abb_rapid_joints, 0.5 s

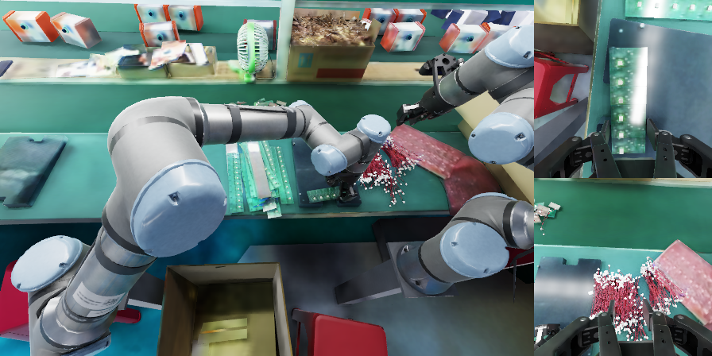R joints -54 -56 -132 -63 78 30, 379 -434 252, 38 2 -92, 6 -100 0, 41. L joints -151 -136 -68 -66 90 -160, 256 -255 36, 0 0 -100, 99 16 0, 54. Camera -133 29 731, 54 -5 -84, -4 -100 3
T_ROB_R: MoveAbsJ [-54.2,-55.9,-132.0,-63.0,78.1,30.3], vmax, fine, tool0;
T_ROB_R: g_MoveTo 40.7;
T_ROB_L: MoveAbsJ [-150.5,-136.0,-68.0,-66.2,90.1,-160.0], vmax, fine, tool0;
T_ROB_L: g_MoveTo 54.5;

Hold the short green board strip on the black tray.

T_ROB_R: g_MoveTo 40.0;
T_ROB_L: MoveAbsJ [-150.5,-135.8,-67.8,-66.4,90.1,-160.0], vmax, fine, tool0;
T_ROB_L: g_MoveTo 6.2;
